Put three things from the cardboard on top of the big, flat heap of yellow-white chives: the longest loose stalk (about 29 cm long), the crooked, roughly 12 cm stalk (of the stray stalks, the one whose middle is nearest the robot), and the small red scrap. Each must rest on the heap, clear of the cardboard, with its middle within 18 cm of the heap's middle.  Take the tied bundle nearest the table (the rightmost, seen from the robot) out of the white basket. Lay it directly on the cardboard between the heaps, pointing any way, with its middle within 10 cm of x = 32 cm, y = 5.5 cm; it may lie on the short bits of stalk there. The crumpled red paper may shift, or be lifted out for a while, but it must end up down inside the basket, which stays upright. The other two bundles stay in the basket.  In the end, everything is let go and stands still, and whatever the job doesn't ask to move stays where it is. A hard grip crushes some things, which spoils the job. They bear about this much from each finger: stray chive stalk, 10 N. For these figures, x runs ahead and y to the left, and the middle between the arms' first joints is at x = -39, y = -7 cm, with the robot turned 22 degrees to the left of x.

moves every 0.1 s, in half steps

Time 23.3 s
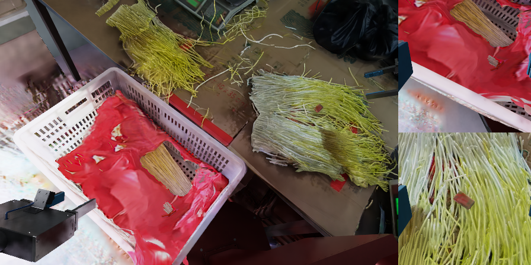C564 R654638366436574518520493598074e699572288 L448648274533580551594472483074e414638202

L465472536494454487500e489420438
L470470549496456488500e494406454
L480468562498460491500e499394473
L495468573498466494500e505388496
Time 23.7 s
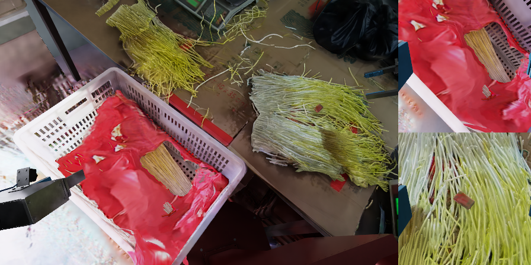C564 R654638366436574518520493598074e699572288 L443641286522578558592463515074e414619194

L516472587501474494500e512388521
L536480597502480493500e518398542
L559490599503488490500e523410561
L581504599501496489500e529424574
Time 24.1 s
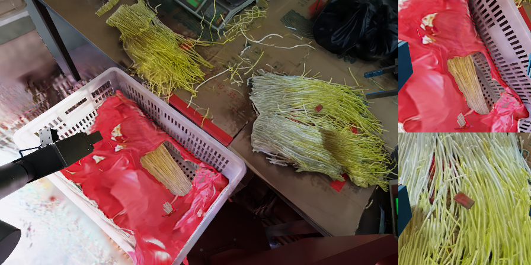C564 R654638366436574518520493598074e699572288 L450637305518576562587458526074e417599200

L596512592500500487500e530440583
L605522577500502487500e530458583
L604528563499504486500e530472576
L591526547497506487500e526482564
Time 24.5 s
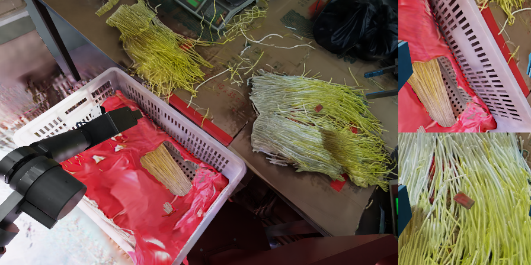C564 R654638366436574518520493598074e699572288 L474641323528573562581448526074e424589218

L571522531497506490500e520490548
L542514518499504493500e511496527
L515506506e503500510
hold
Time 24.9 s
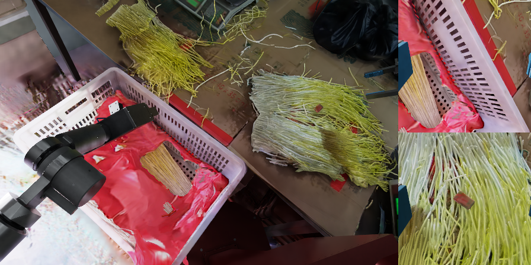C564 R654638366436574518520493598074e699572288 L481643327532572561580444524074e426588224

hold
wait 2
L499504508501500504500e506498511
L495512535503504513500e516498533
L494524569506508526500e528502564
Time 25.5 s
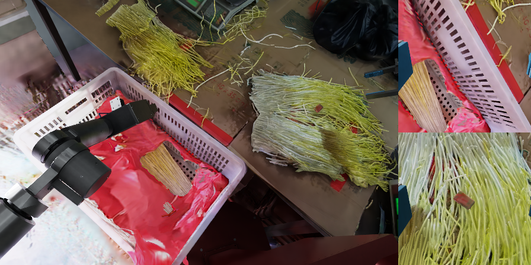C564 R654638366436574518520493598074e699572288 L480645332528573562584450522074e429589230

L501540594507514535500e543512589
L522556608510520538500e555528607
L547572613510524538500e569550616
L573588611508530539500e581570617
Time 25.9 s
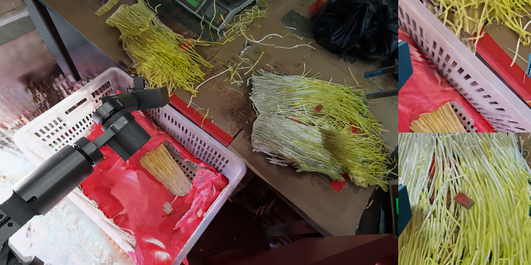C564 R654638366436574518520493598074e699572288 L486657357516575564597476504074e441596252

L597598596509530534500e590586607
L614604575508528527500e593598587
L615602554506526521500e590598569
L606590533502522516500e580588546
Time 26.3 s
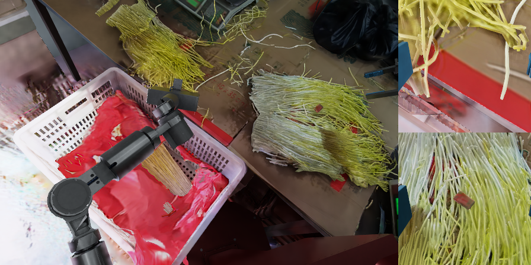C564 R654638366436574518520493598074e699572288 L509678372514574566598496483074e460615269

L583570518502516512500e564568529
L553542506501510504500e536540513
L518516501e510514503
hold
